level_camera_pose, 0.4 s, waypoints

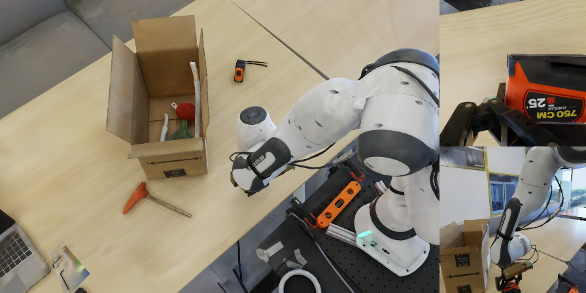R 89 1175 465, 6 99 -13, -87 -2 -49, 76. Camera 1228, -1 89 45, 100 1 0
R522794366506599487413498451076

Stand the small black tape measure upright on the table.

R523800365504599488405499468036
